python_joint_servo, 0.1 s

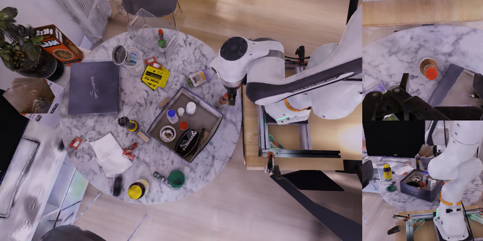R joints -2 -27 -2 -164 -3 124 0, 267 -23 246, -27 -1 -96, 5 100 -2, 88. Camera 487 251 996, 0 -18 -98, -100 -4 0
arm.servo_j([-0.040, -0.468, -0.032, -2.866, -0.045, 2.161, 0.008])
arm.gripper.move(0.088)

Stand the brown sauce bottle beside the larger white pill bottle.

arm.servo_j([-0.036, -0.444, -0.042, -2.883, -0.033, 2.214, -0.008])
